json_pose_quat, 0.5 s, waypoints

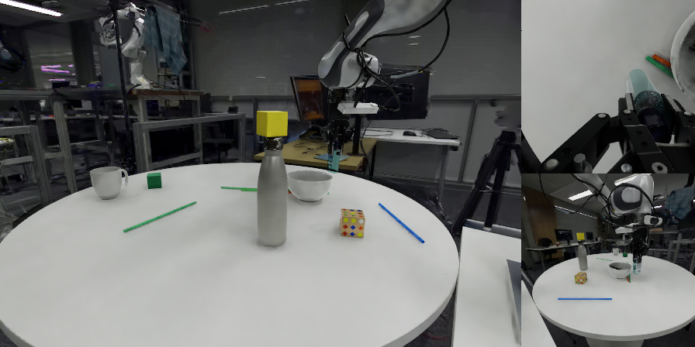R 560 -353 149, 2 1 -100, 52 85 2, 31. Camera 185 591 328, 58 -77 -26, -80 -60 1
{"arm": {"position": [0.560, -0.353, 0.149], "rotation": [0.011, 0.272, 0.962, 0.007], "gripper": 0.031}}

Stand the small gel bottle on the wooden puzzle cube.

{"arm": {"position": [0.442, -0.165, 0.193], "rotation": [-0.002, 0.460, 0.888, -0.001], "gripper": 0.000}}
